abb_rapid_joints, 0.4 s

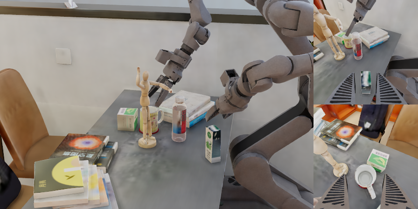R joints 73 -16 -144 -137 148 27 -44, 464 14 144, 54 20 -82, 35 -94 0, 105. L joints 137 45 -69 -134 -35 7 -65, 220 285 187, 28 -66 -70, -92 -39 1, 60. Camera 363 1788 845, 5 -92 -38, -100 -5 0
T_ROB_R: MoveAbsJ [72.7,-15.8,-144.3,-137.4,148.4,26.7,-43.6], vmax, fine, tool0;
T_ROB_R: g_MoveTo 104.8;
T_ROB_L: MoveAbsJ [137.2,44.9,-69.1,-133.5,-35.2,6.9,-64.7], vmax, fine, tool0;
T_ROB_L: g_MoveTo 60.2;

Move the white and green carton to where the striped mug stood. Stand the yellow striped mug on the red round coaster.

Stop;
